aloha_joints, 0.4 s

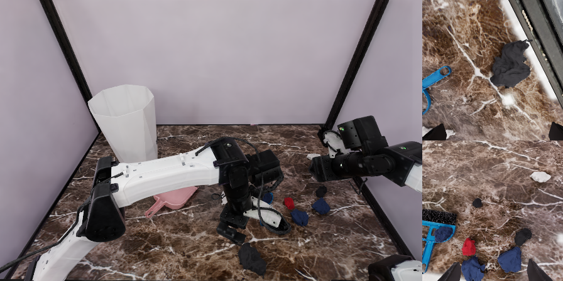R joints 22 61 50 -41 6 6, 284 -320 184, 62 11 -78, 18 -98 0, 61. L joints -72 137 136 -79 7 46, 136 -82 128, -7 -20 -98, -88 48 -4, 94. Camera -158 -3 676, 76 1 -65, 1 -100 -1
[-1.254, 2.392, 2.367, -1.379, 0.118, 0.809, 0.99, 0.384, 1.061, 0.874, -0.713, 0.104, 0.109, 0.65]

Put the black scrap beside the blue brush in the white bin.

[-1.324, 2.464, 2.274, -1.260, 0.158, 0.893, 0.99, 0.384, 1.061, 0.874, -0.713, 0.104, 0.109, 0.64]
